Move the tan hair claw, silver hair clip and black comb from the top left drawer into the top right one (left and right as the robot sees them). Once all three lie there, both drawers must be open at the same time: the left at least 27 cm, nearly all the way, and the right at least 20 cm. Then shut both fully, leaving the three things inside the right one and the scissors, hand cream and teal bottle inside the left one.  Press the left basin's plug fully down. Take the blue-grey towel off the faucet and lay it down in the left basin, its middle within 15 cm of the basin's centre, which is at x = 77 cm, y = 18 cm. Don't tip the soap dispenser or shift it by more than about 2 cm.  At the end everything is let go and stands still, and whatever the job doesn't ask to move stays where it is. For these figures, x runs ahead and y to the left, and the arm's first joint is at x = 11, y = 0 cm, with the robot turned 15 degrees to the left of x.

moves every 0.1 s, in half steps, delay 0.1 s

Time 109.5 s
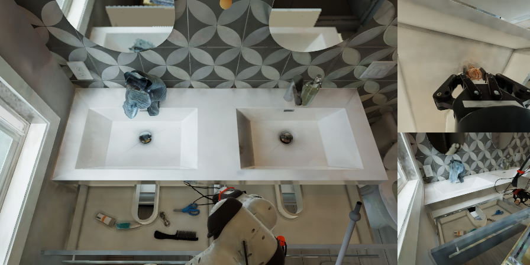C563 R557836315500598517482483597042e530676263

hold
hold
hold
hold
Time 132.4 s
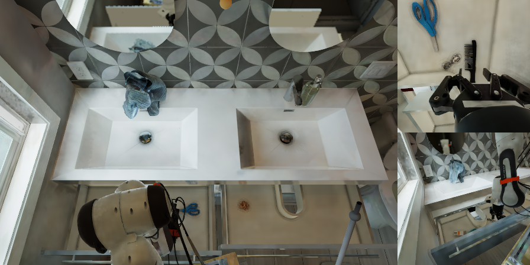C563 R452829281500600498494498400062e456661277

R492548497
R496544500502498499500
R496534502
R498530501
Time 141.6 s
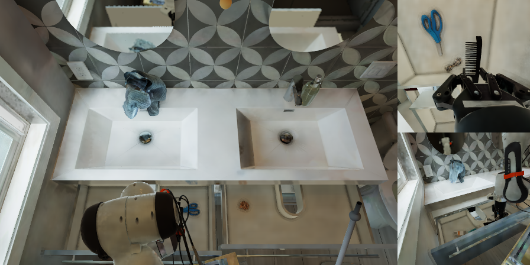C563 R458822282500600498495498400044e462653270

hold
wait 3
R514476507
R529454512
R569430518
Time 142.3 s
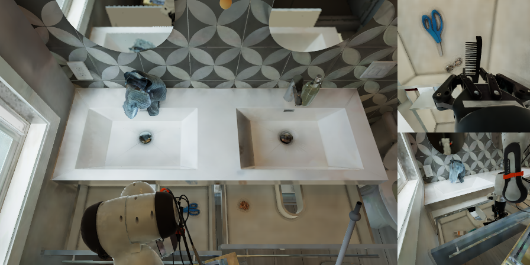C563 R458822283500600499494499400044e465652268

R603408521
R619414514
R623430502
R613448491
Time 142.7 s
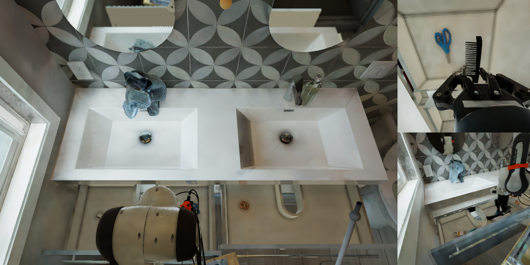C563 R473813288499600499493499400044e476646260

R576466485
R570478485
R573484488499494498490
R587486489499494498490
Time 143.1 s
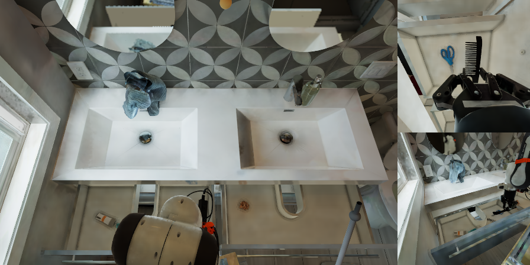C563 R485811288499600499493499400044e485643254

R575486492
R580486494
R585488496
R594488497
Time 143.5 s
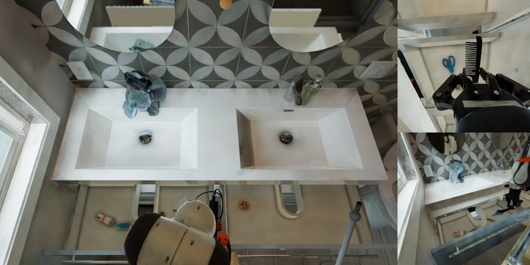C563 R499811287499600500493500400044e491643251

R579490497
R581492496
R581494496e541500469
R592494496e546504470
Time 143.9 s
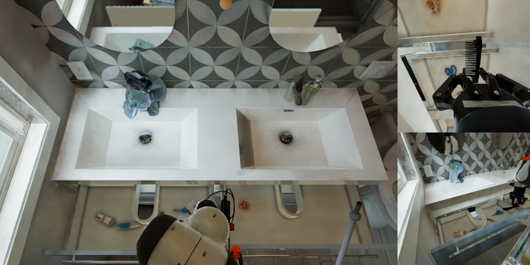C563 R509810288500600500494500400044e496643248

R576498494
R580500494
R581502496496496502490
R588502497496496502490
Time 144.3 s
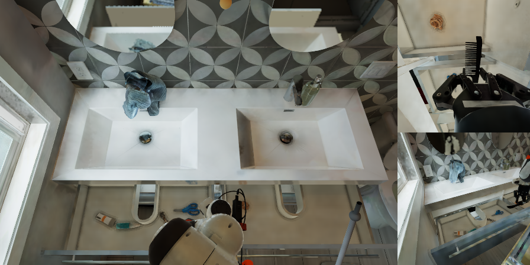C563 R521809287500600500494500400044e501644245

R573502497
R577504497
R580504499
R589504499
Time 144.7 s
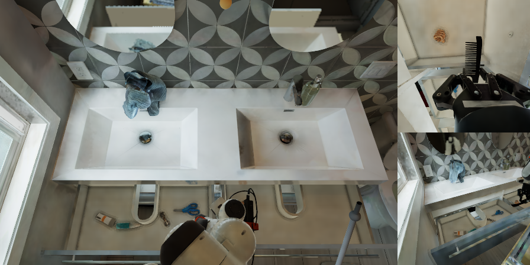C563 R535809287501600500494500400044e507645243

R574504499
R575504498
R578504499
R589504499
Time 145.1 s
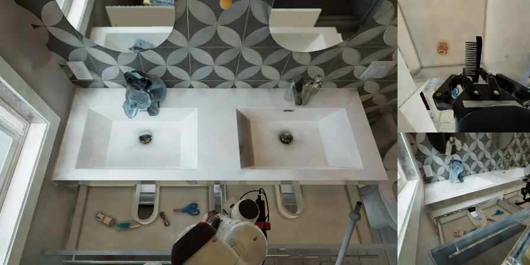C563 R545809288501600500494500400044e511647242

R574504499
R577506497
R580506499
R591506500
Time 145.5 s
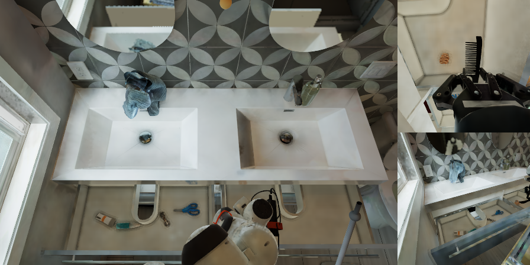C563 R557809288501600500494500400044e516649241

R574506499
R567526500
R563548499
R566564498
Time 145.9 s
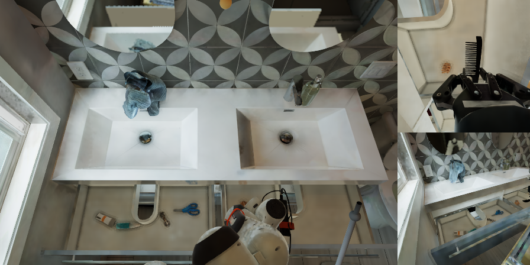C563 R568811288501600500494500400044e522654241

R554584494
R541598493
R526600495
R517584499
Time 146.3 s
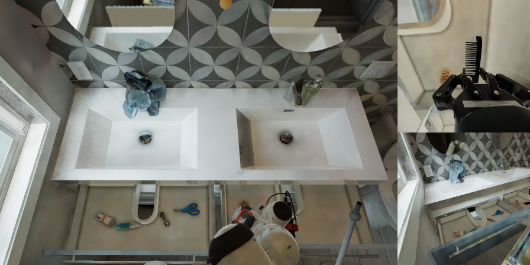C563 R573823287499600499494499400044e529662244

R514570503
R514556503
R516546502
R515536500
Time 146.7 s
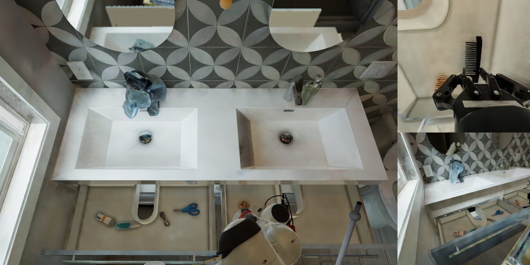C563 R573832287498600499495499400044e535669247

R513530499
R513526499
R513524499
R511522500
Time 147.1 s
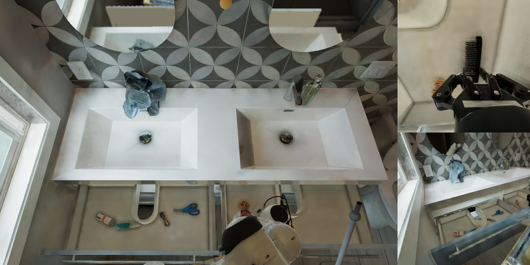C563 R573837287498600499496499400044e537673249

R511522500
R511520500
R510514498
R510508498
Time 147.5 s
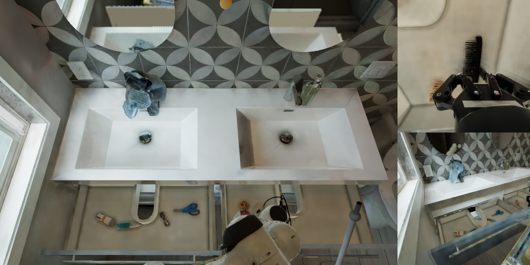C563 R573839288498600499496499400044e537675250

R510504498
R510500498
R510500498
R508500499
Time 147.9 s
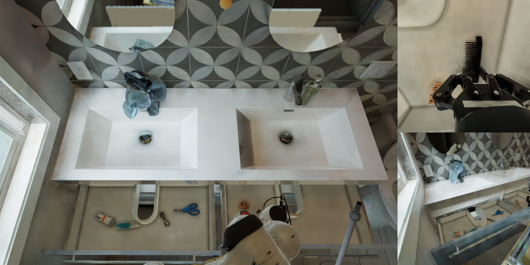C563 R574840287499600499495499400044e538676250

R504500498
hold
hold
hold
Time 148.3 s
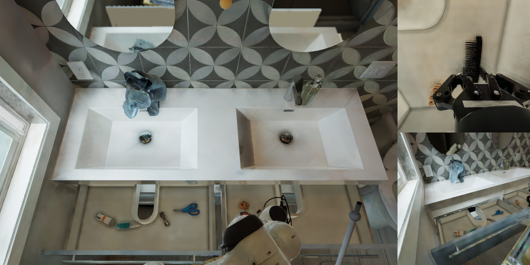C563 R575840287500600499495499400044e538676250

hold
R500500500500498500514
R500500500500498500514
R500500500500500500514
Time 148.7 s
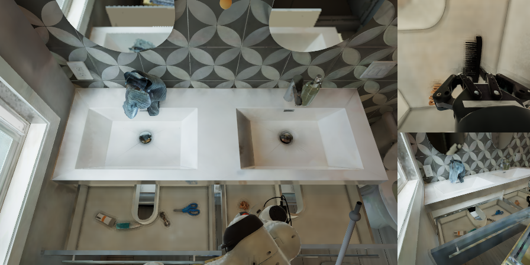C563 R575840287500600499495499400050e538676250

R500500500500500500507
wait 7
R500472500
R500444500
R499396503
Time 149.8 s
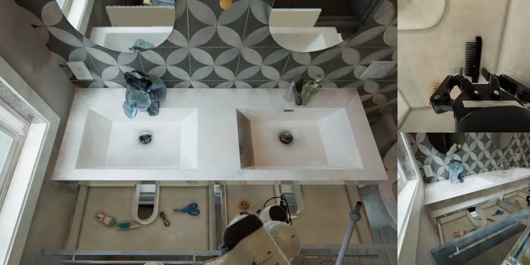C563 R576838288501600499495500400057e536673249

R494354502
R467332503497504503500
R460364493
R435370491498504505500
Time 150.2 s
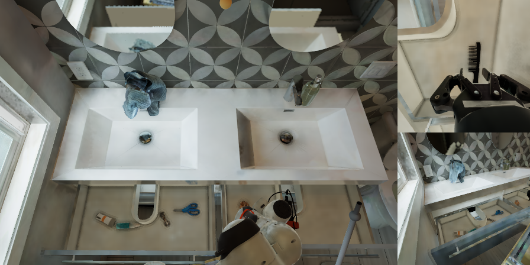C563 R576820292502600500493500400057e530663245

R410410493498512505500
R392438496498518505500
R381458496496522506500
R403472496497520503500
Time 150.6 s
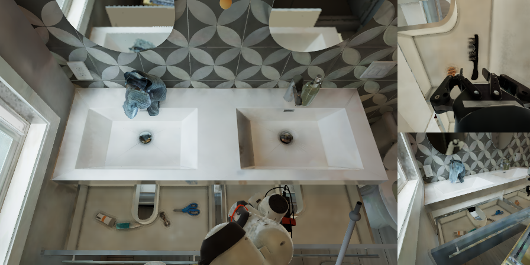C563 R566812294501600500487500401057e522655244

R405476501499520503500
R406480503501522502500
R400480506500524500500
R416480501500520500500
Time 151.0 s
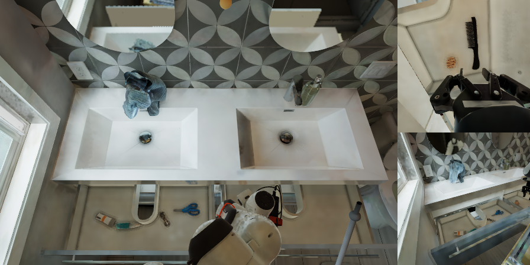C563 R553812296500600500478500403057e517652246

R414480502498520501500
R413480500500522500500
R406480503499526498500
R421480499499520498500
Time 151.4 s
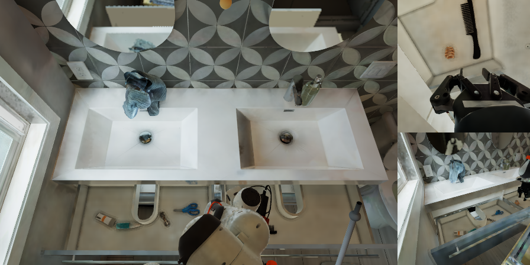C563 R541812299499600500468500405057e512650249

R418480496499522498500
R417480494499522498500
R410482493499526498500
R424482491499520498500
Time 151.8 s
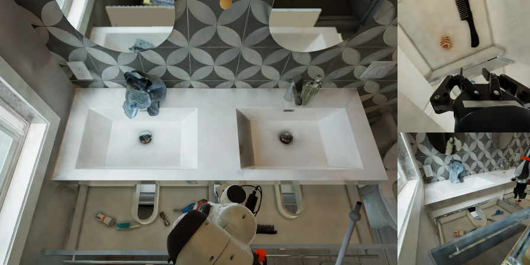C563 R526812302499600500458500409057e506649252

R421480488499522498500
R420480486499522498500
R410482484499526498500
R426482484499520498500
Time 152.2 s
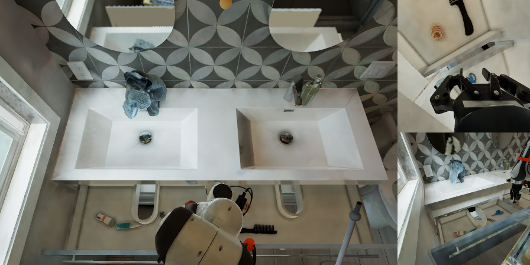C563 R516812302499600500450499413057e502648254

R424482480499522498495
R422482479499522498495
R414482478499526498500
R430482478499520498500
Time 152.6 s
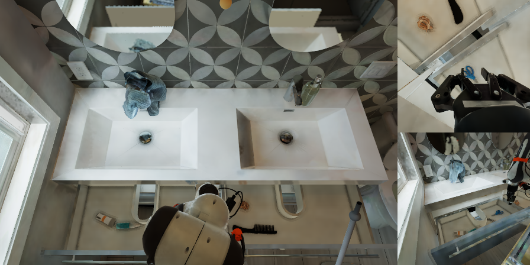C563 R503812302499600500441499419052e496647256

R426482475499522498500
R425482473501522497500
R416482471501526497500
R432482473501520497500
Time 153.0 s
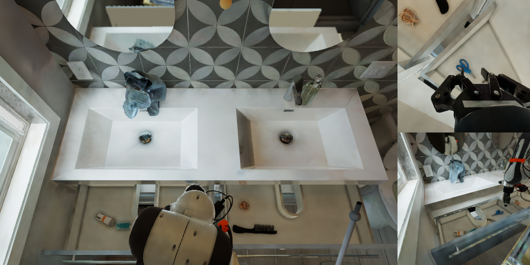C563 R491812301499600500434499425052e489646257

R429482472499520498494
R427482472499522498494
R420482471499526498500
R434484474501522497500
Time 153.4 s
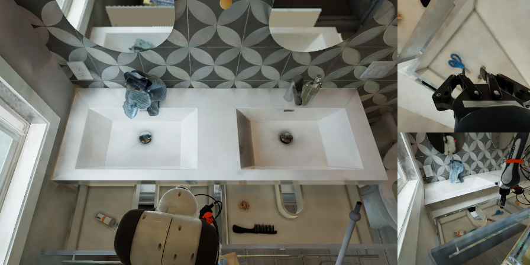C563 R479811299499600500427499432046e482645258

R433492474501522497500
R432502473501526497500
R427508472499528498500
R439510474499524498500
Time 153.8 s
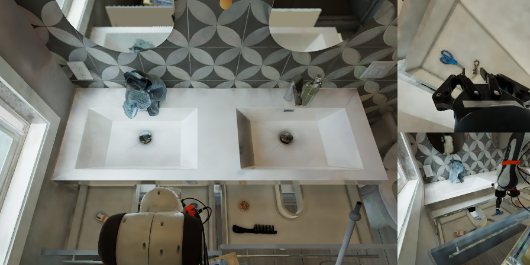C563 R467812297500600501419500441046e475645259

R460528478497516499500
R481540482498510501500
R496548484498506501500
R502548488
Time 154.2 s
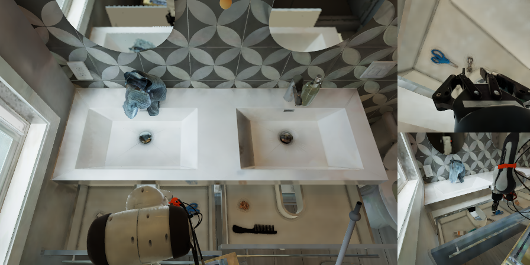C563 R461816295499600501416500445046e470648264

R499544494
R498536496
R497530497
R498526496
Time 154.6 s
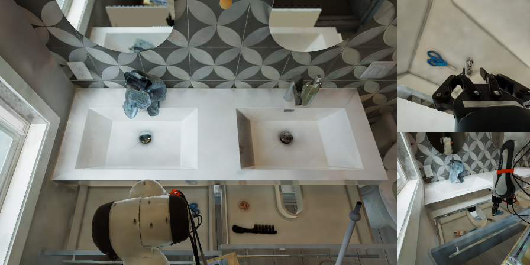C563 R460820294499600501416500445046e469652270

R498524494
R498524494
R500518496
R502512495
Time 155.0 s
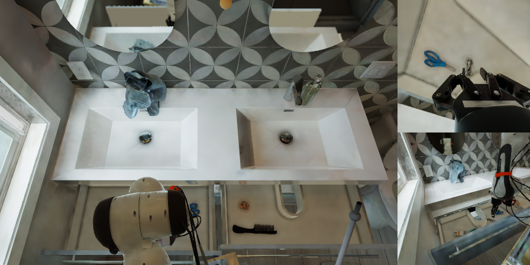C563 R459823294499600501416499445046e468655273

R505506496
R505504496
R505502496
R505500496
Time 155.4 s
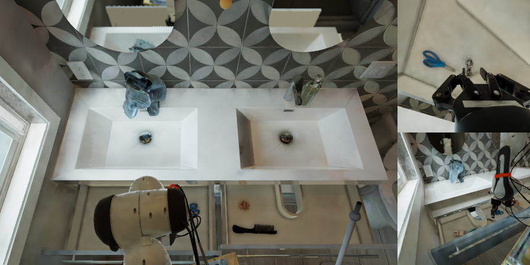C563 R459824294499600501416500446046e467656274

R502500495
R502500495
R502500495
R500500496
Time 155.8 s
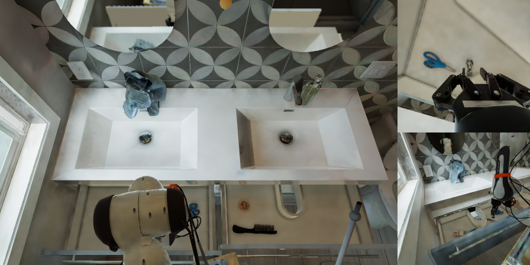C563 R459824294500600500415500447046e467656274

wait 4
R503522497
R506546498
R506566499
R504580505
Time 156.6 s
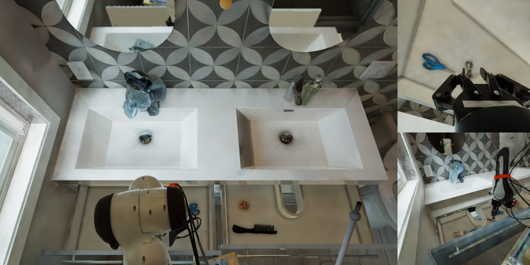C563 R460827293500600500415499447046e467659277

R504574509
R505564511
R504548514
R504536516
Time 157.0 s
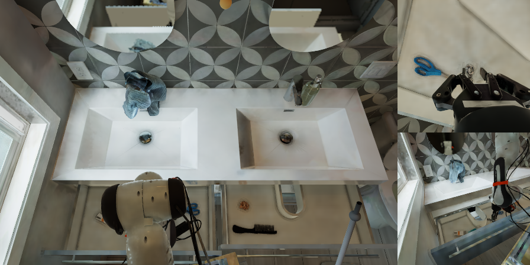C563 R460836292499600499415499447046e466668284

R504524516
R504518514
R503512512
R503508512
